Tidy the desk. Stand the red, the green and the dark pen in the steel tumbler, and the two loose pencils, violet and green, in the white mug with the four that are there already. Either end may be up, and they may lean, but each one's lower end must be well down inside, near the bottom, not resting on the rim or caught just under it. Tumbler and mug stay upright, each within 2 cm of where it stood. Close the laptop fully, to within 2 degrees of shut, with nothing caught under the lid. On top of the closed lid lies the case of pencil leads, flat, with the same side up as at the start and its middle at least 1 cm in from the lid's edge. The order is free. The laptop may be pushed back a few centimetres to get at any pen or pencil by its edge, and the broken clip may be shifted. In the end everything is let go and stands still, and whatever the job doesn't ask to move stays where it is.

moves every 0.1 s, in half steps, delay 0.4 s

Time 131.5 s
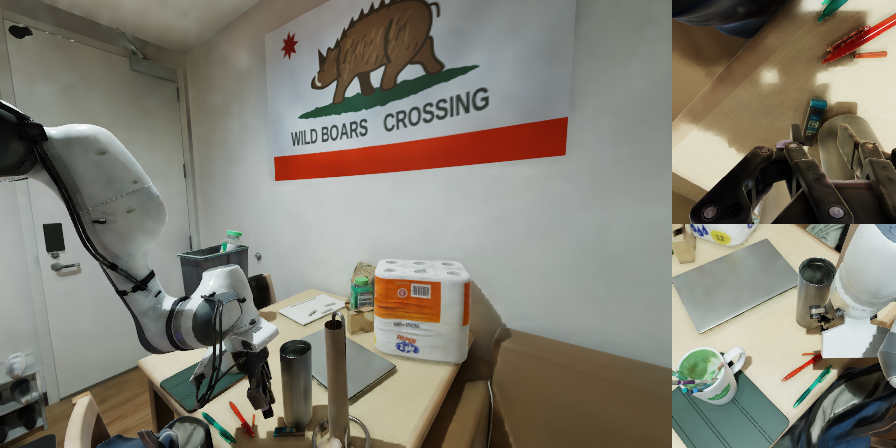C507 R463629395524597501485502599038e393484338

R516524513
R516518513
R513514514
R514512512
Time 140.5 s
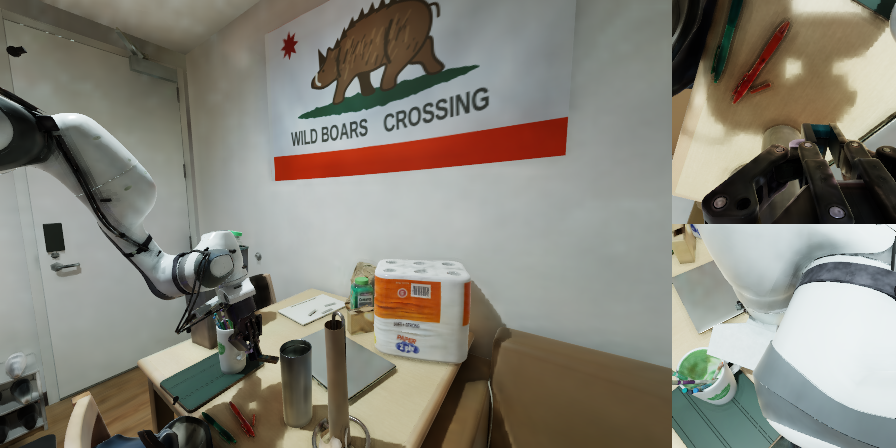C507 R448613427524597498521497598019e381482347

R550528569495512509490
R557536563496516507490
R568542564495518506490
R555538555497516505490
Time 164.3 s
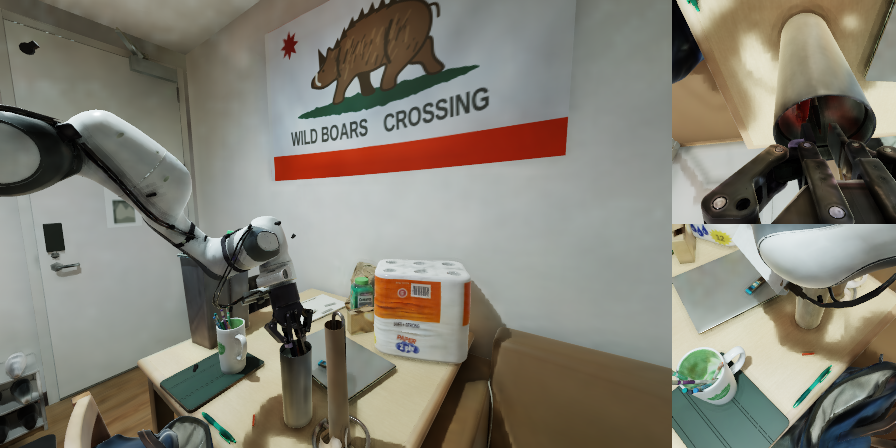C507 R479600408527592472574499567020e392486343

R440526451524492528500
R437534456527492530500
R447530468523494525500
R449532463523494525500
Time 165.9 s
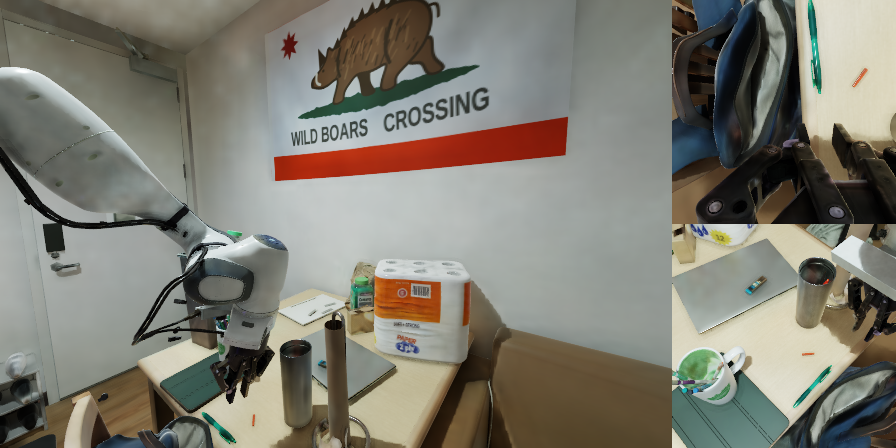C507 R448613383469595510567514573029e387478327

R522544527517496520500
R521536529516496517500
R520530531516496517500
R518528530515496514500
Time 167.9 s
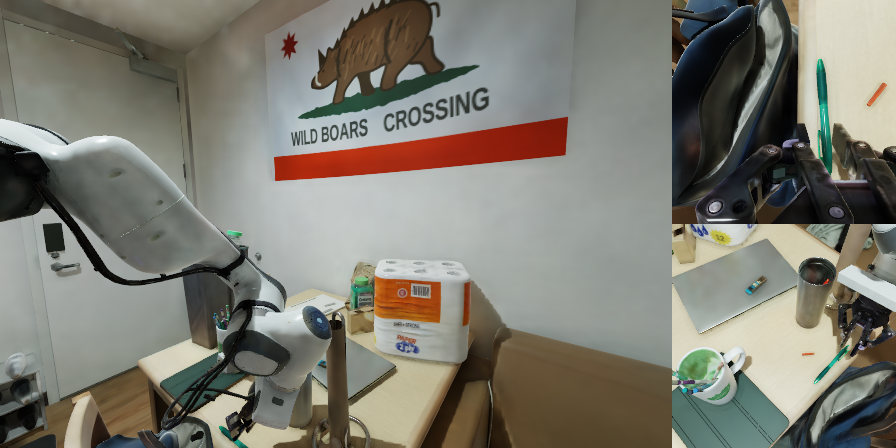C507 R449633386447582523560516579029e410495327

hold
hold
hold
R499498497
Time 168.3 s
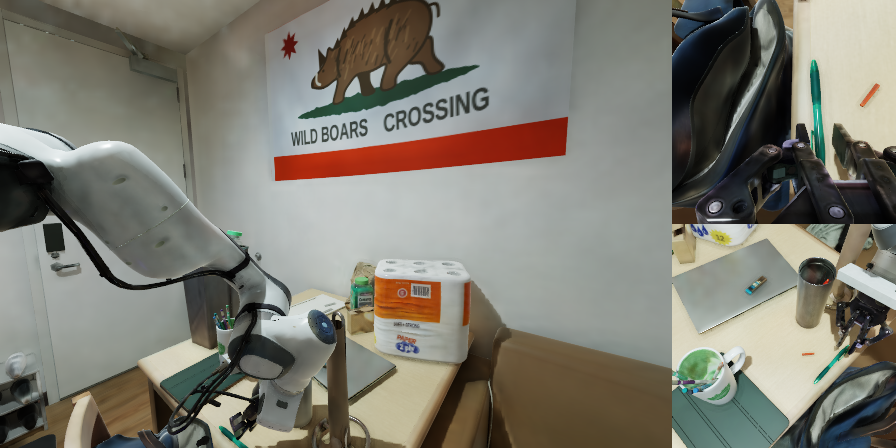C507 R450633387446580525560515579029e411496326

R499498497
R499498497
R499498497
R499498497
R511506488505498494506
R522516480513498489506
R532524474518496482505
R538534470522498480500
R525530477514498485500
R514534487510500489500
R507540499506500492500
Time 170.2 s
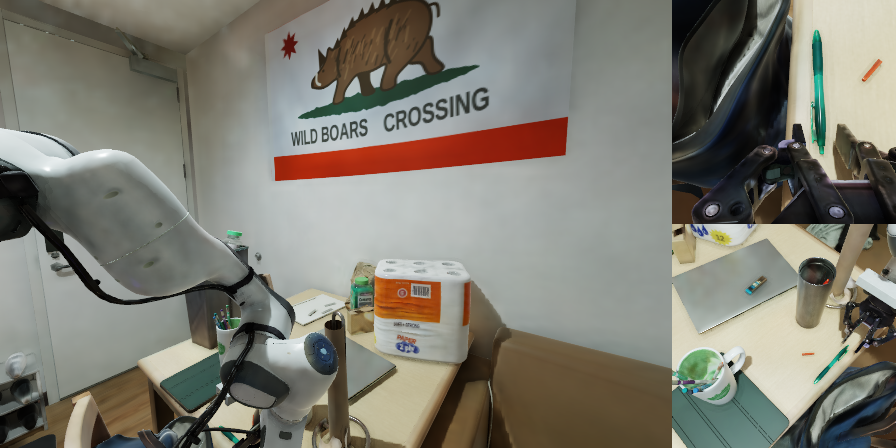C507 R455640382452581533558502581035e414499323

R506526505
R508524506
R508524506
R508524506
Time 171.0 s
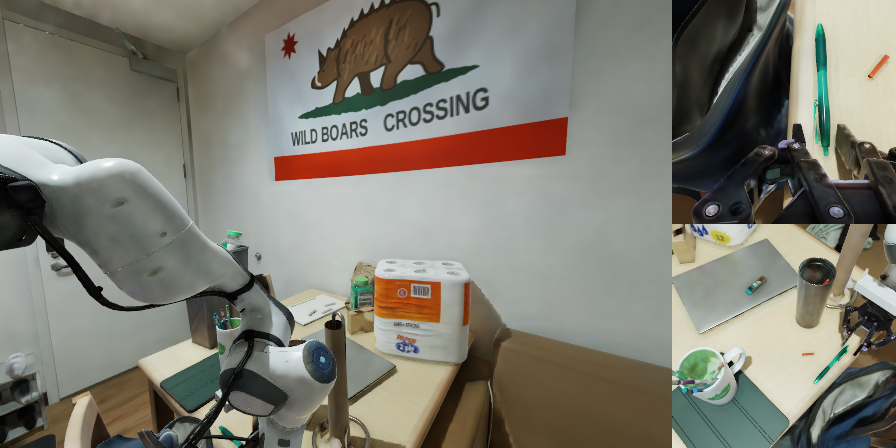C507 R454642382452581533558501581035e415500323

R511518505
R511518505
R508516506
R504512505
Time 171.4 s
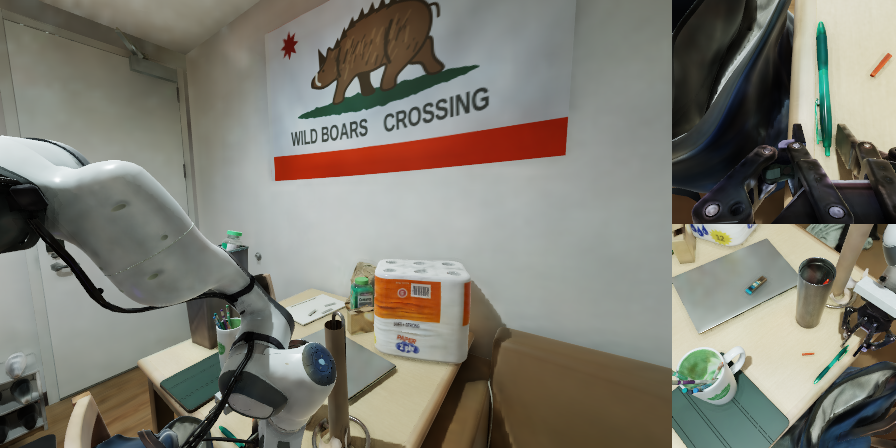C507 R454643382452581533558501581035e415501323

R503506504
hold
hold
hold
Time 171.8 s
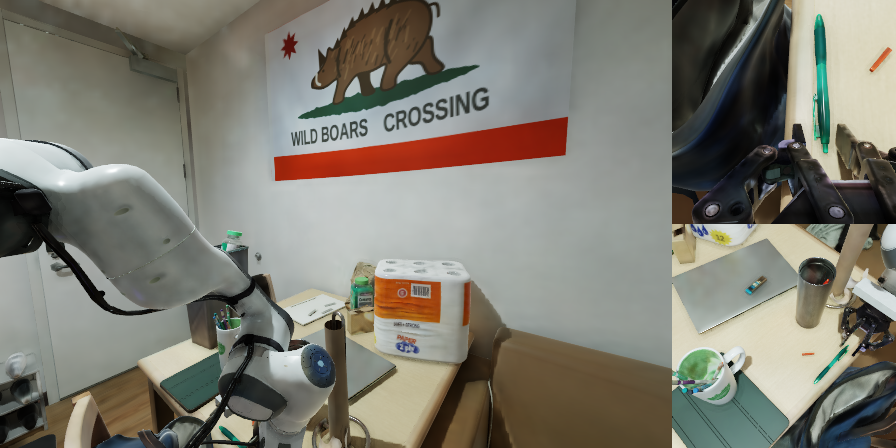C507 R455645383453582533558500581035e416501323

hold
R501502498499500502465
R500502500499500502465
R499502497499500502468
R496504495499500502479
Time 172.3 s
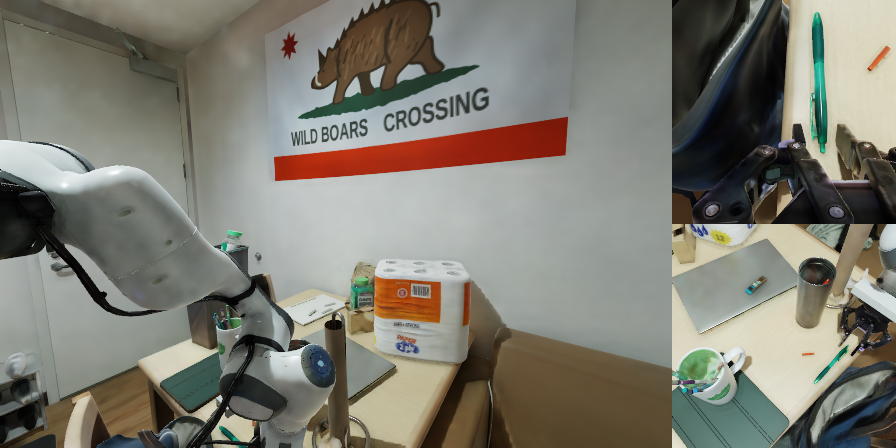C507 R455645383454582533558500581035e416502323

R495504493499500502487
R495504493499500502487
R498472490497500501487
R501442485
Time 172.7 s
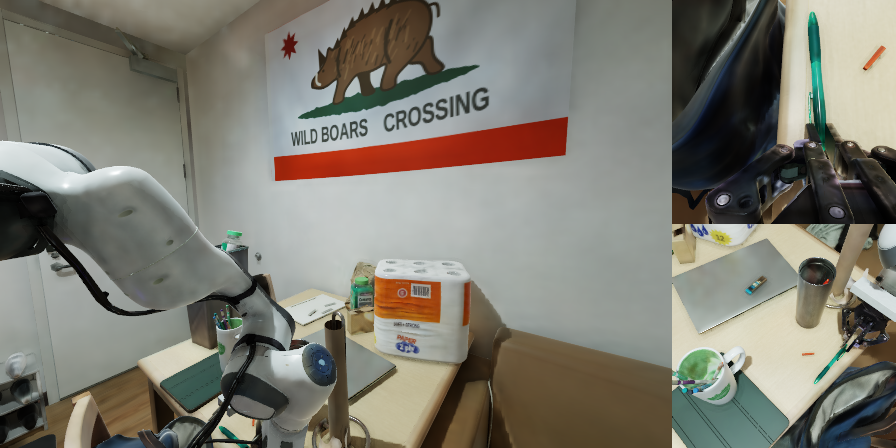C507 R456645384454582534558499581013e416502323

R508404484491500491490
R515368488486498484490
R514342494476496472490
R508332493469496464490
R503332495465496459490
R501336494465496455490
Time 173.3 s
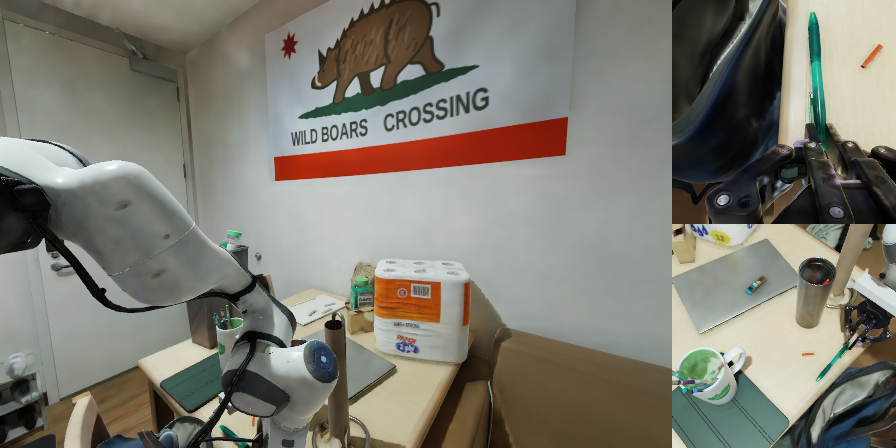C507 R459640383456584533559498581013e412498324

R505340494464498452490
R511344497465500450490
R515344501467500450490
R518344505469502450490
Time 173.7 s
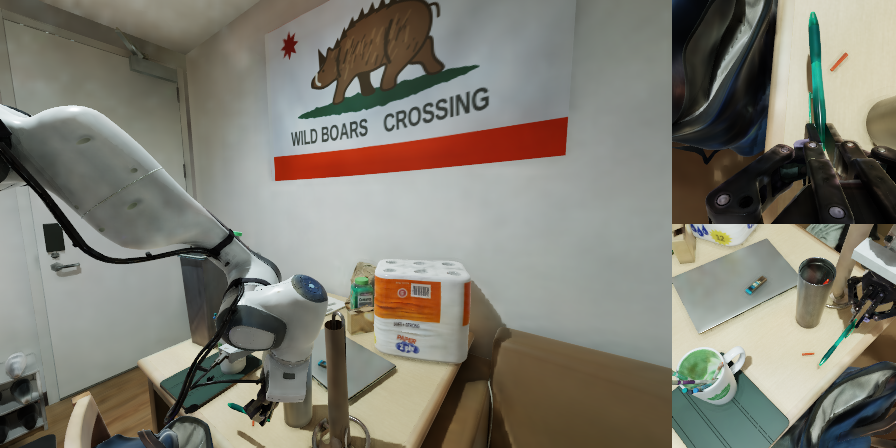C507 R463618385470593520555500583013e398485327

R518344509469502450490
R518344509469502450490
R520348513470502453490
R525350517470502453490
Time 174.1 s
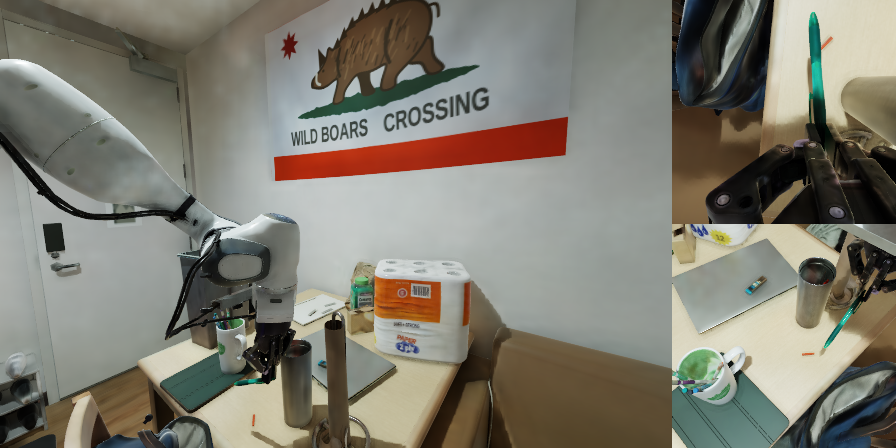C507 R467597387493600504554500584013e382476328

R532366525470502453490
R536382534470502453490
R541412543471502456490
R540436545474502459490
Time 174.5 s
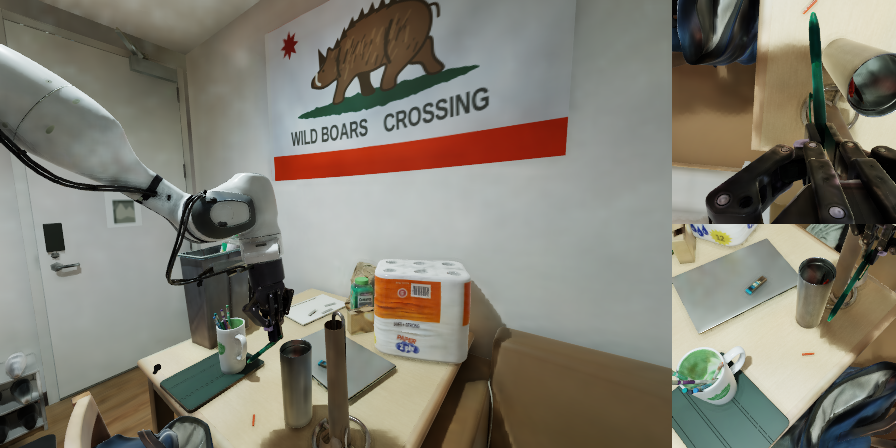C507 R471577391517598490553500585013e372472327

R539458542479504467490
R536478539484504474490
R534486534487504477490
R531488527489504481490
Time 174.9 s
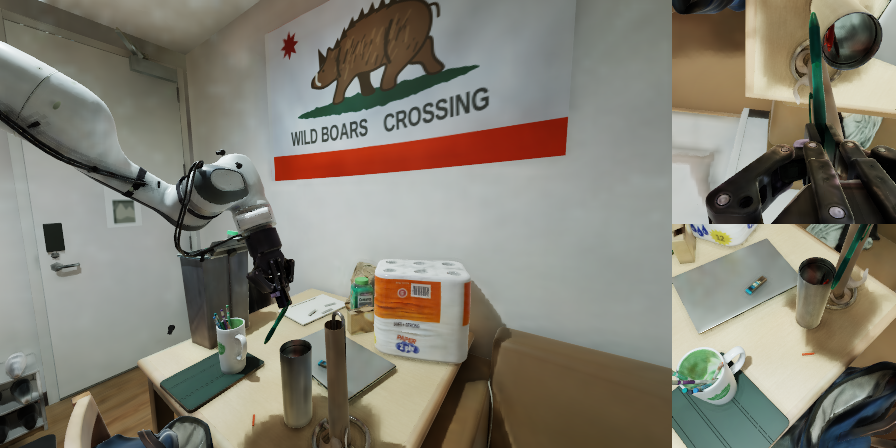C507 R476563397538589477551500586013e370472329

R526488524491504482490
R520486522492502485490
R517484520494502486490
R515482519494502486490
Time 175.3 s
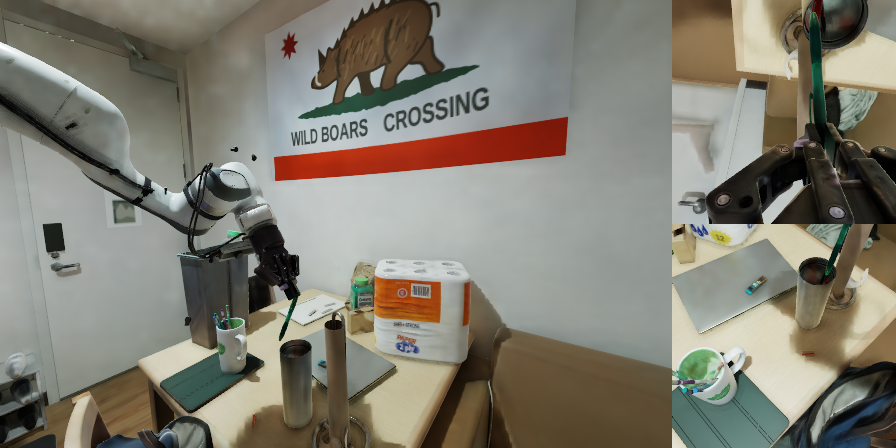C507 R480563401547583471551501586013e374474333

R515482519494504486490
R512480515495504488490
R510480512497504492490
R507478508499502493490
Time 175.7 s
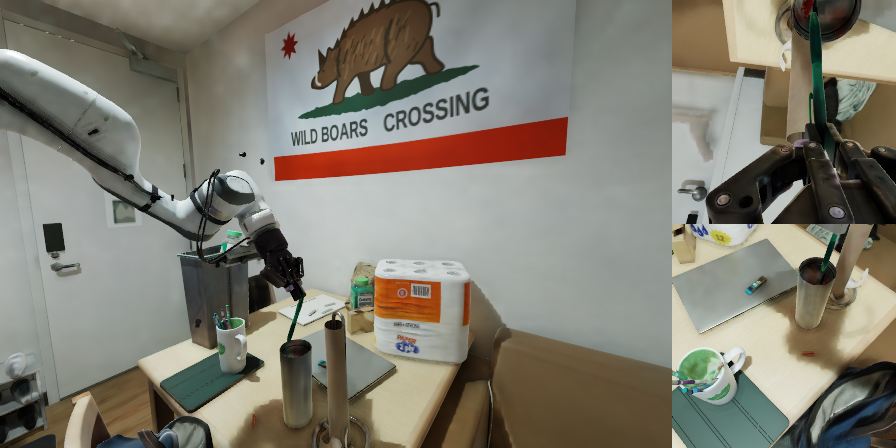C507 R483564404551580468551501586013e377476335

R506476505499502493490
R505476503499502493490
R504476502499502493490
R501480503498502495490
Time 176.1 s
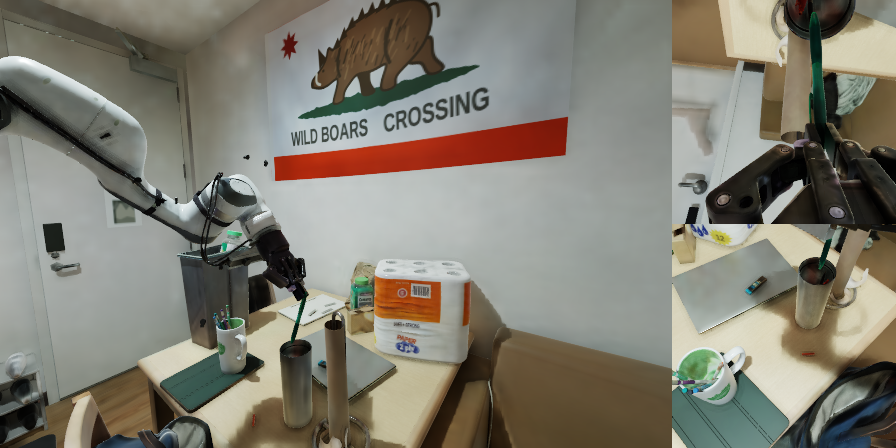C507 R484565405553578467552501586013e378477337

R499488502
R500494500
hold
R502500496
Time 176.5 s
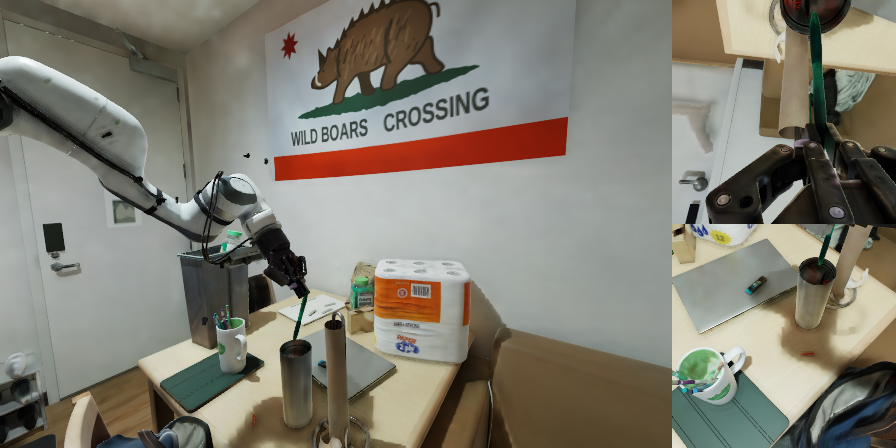C507 R484562406554577466552500585013e378477337

R502502496
hold
hold
hold
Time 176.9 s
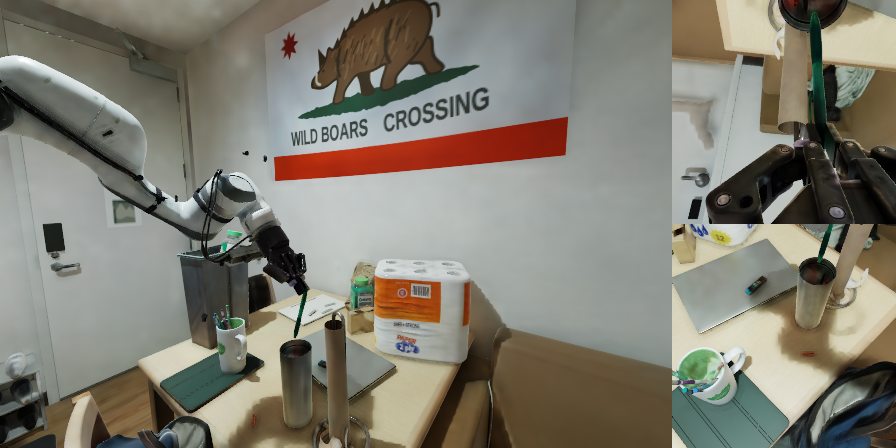C507 R484562406555576466553500585013e378477337

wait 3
R497530501
R494558504
R493586505
R491602509
R494580512
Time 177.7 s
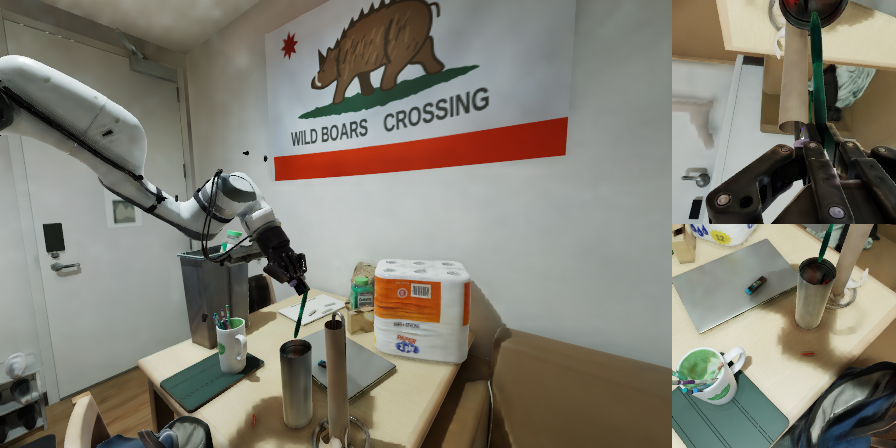C507 R484562406555576466553500585013e379477337

R494578512
R494578512505498498490
R495560511505498498490
R494570508
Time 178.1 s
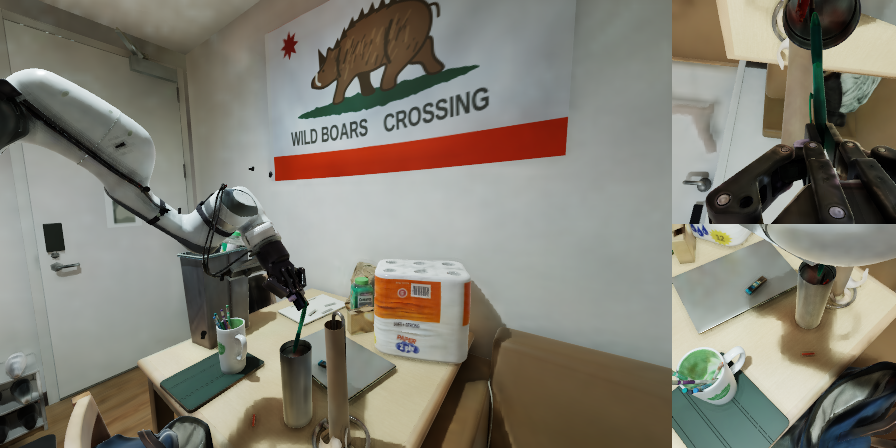C507 R483575406554576464553502585013e382479339

R496570507
R496560507
R496558507
R496552507
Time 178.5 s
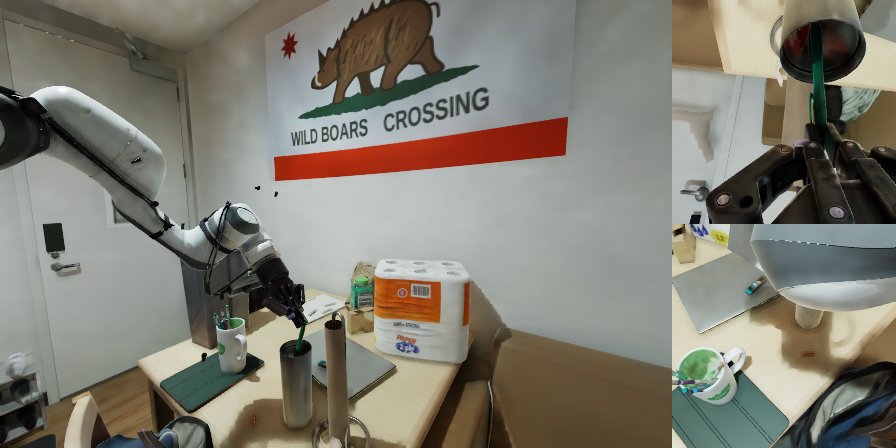C507 R482586407554576464553502585013e385482342

R498544508
R499538506
R499534506
R499528506
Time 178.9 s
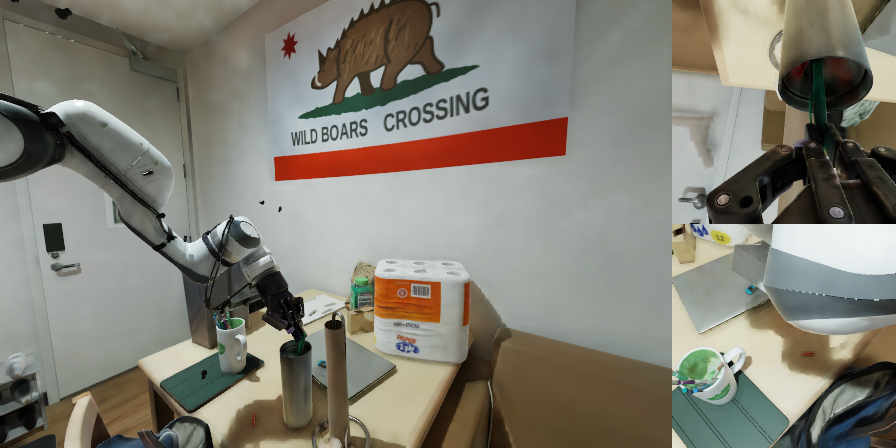C507 R481593407554576464553502585013e388484344

R500520504
R500520504
R500520504
R499522506
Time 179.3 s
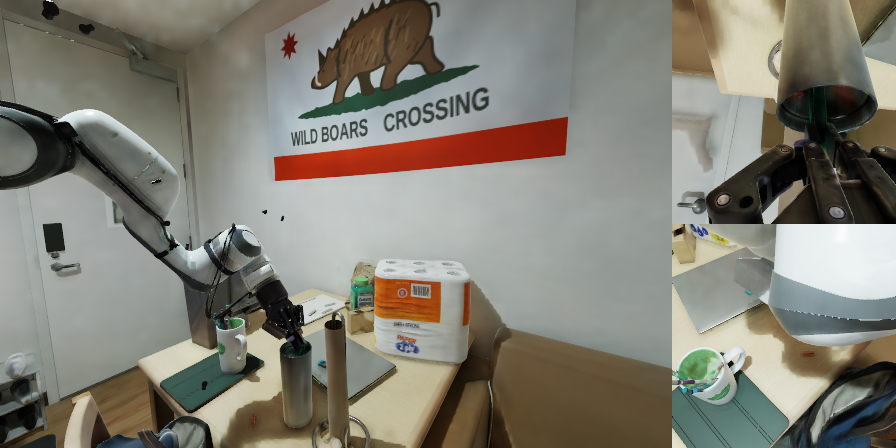C507 R481598407554576464553502585013e389485345

R497522505
R500516504
R500510504
R500506504
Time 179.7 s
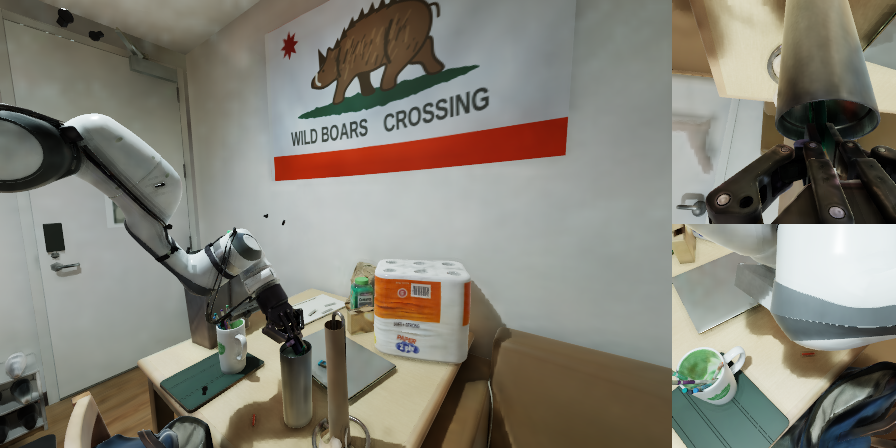C507 R481601407554576464553502585013e390486346

R500504504
R500504504504498497514
R499504502504498497508
R498502499503498499508
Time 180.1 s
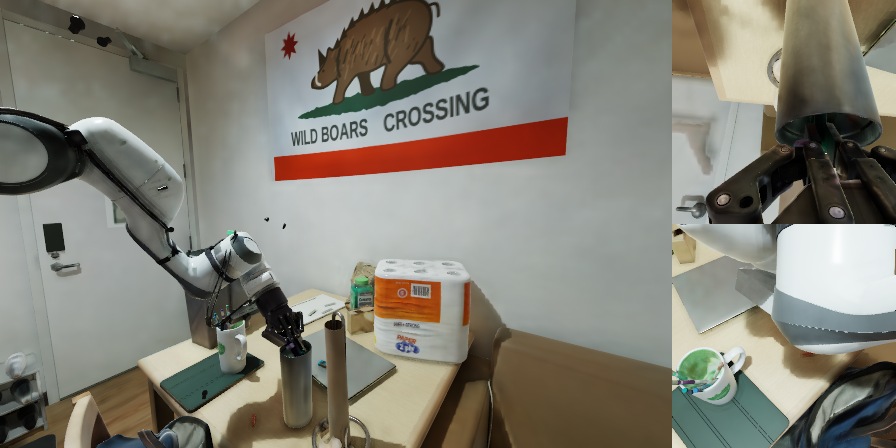C507 R481602408554576464553502585013e391487347

hold
R499496497
R499494497
R499494497
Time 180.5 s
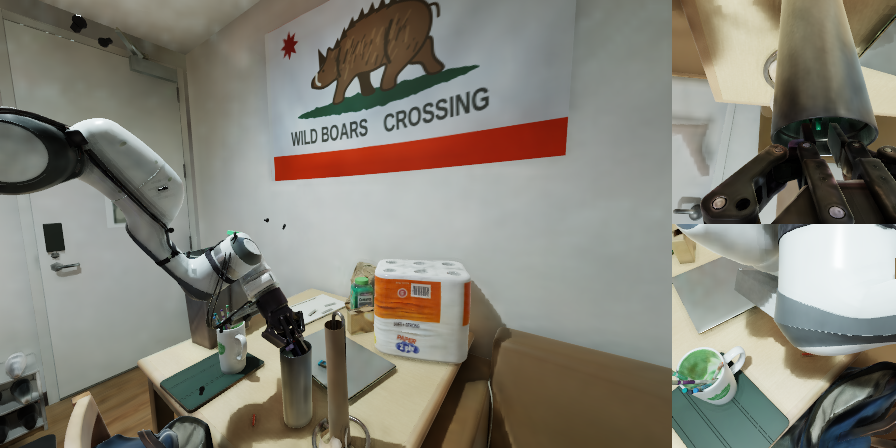C507 R481603408555577466552500585020e390487347

R497494496
R497496496
hold
hold
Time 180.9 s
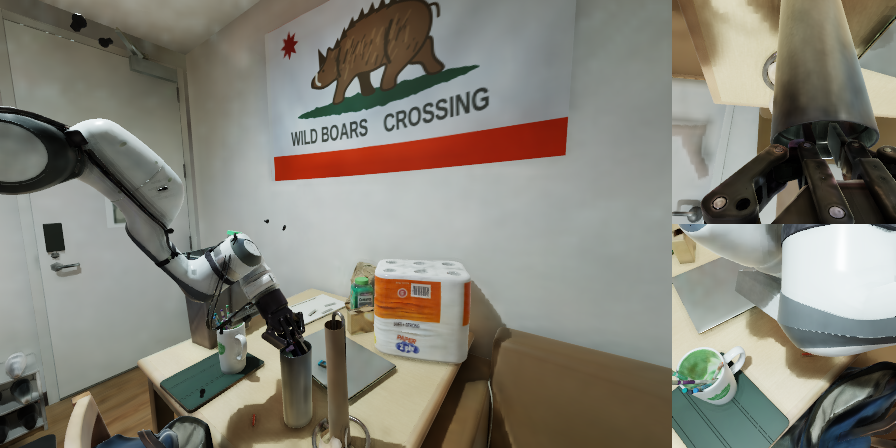C507 R481603408555577467552500585020e390487347

hold
hold
hold
R495474504
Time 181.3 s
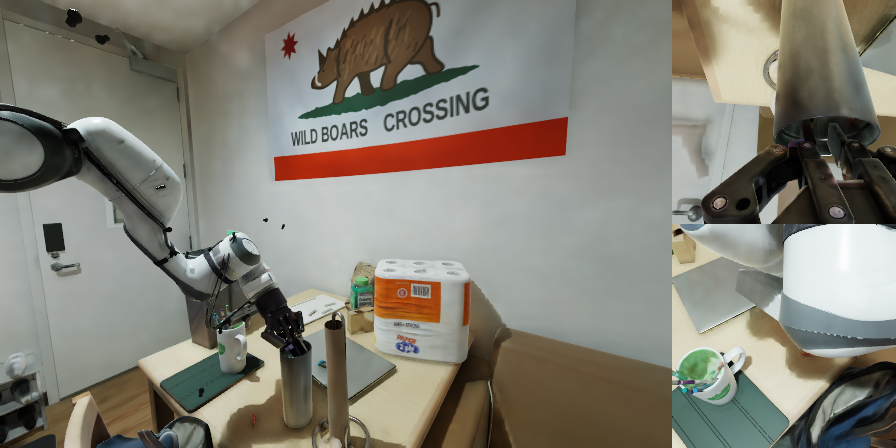C507 R481603408555577467552500585020e390486347

R491446509
R484420510502500505507
R476406508502500510507
R472406501507500522526
R472414493512500533520
R475426487516500542538
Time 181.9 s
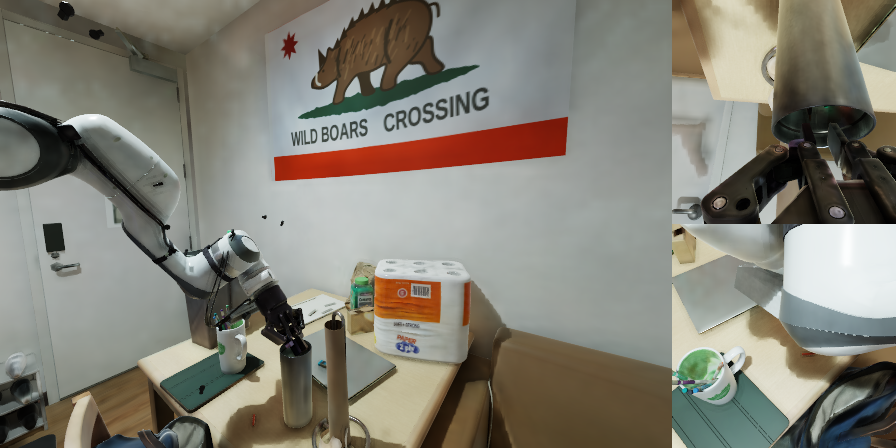C507 R481598409556577468552498585022e388484345

R480436485519500546528
R484442492522498545539
R485444499524496546529
R487462504517496533519
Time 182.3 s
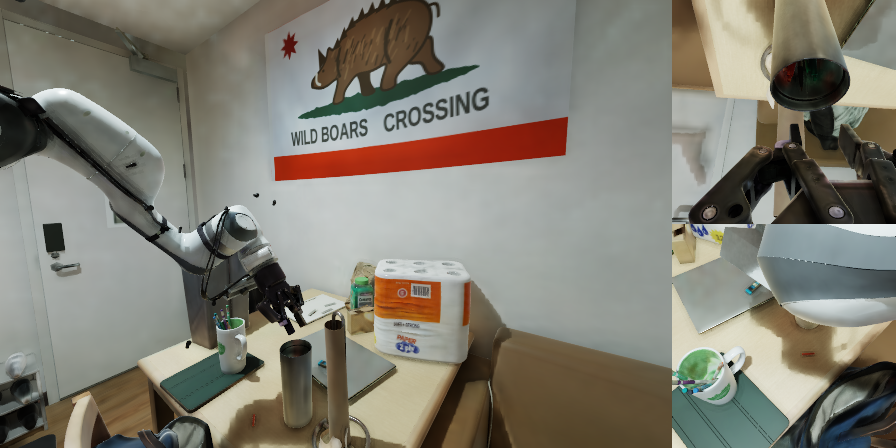C507 R478584410546585474553498585050e382480340

R487480507509496522509
R486496511501496516500
R483504511498496512500
R485504512496496512500
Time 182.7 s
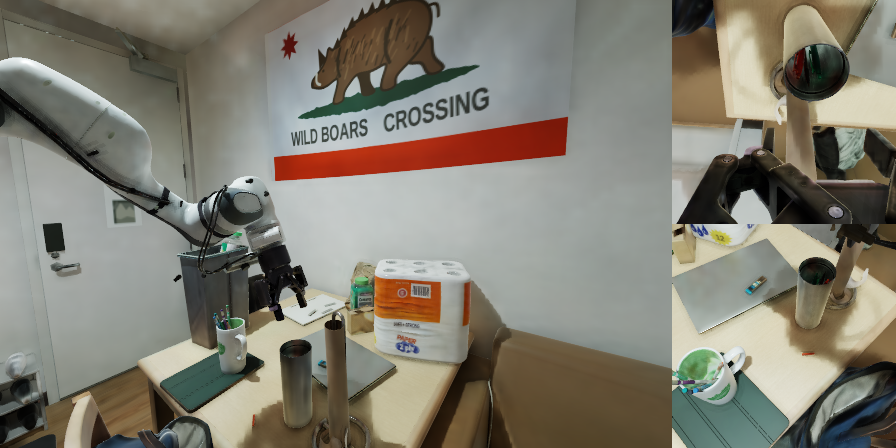C507 R477575407530594485554497584089e380477335

R488504510497498510500
R494502508498498508500
R501502507499500506500
R504504505
